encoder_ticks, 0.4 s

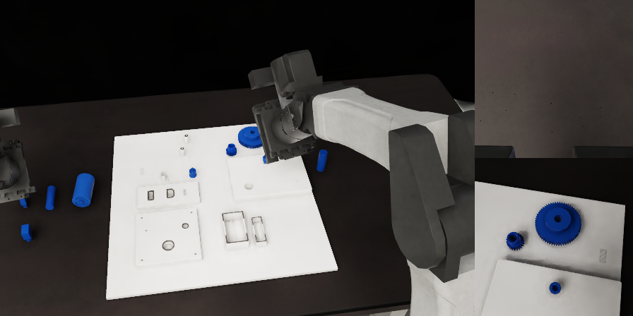R joints 10 109 83 -24 0 0, 469 -165 86, 63 12 -77, 18 -98 0, 32. L joints 7 117 77 -5 0 0, 505 311 29, 71 9 -70, 12 -99 0, 7. Camera -121 10 706, 69 -12 -71, -16 -99 0
2162,3294,2992,1779,2045,2048,32,2125,3380,2926,1994,2049,2047,7

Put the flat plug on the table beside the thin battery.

2162,3294,2992,1779,2045,2048,32,2127,3379,2922,2001,2048,2045,0
